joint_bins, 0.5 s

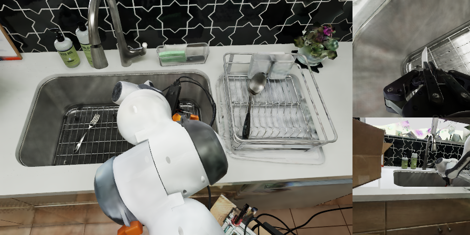R joints -15 39 -17 -104 -46 133 -10, 489 -441 -98, -31 -61 -73, -36 79 -50, 7. Camera 154 -13 741, 33 -40 -86, -76 -65 1

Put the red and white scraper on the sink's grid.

126 149 129 145 130 130 128 1
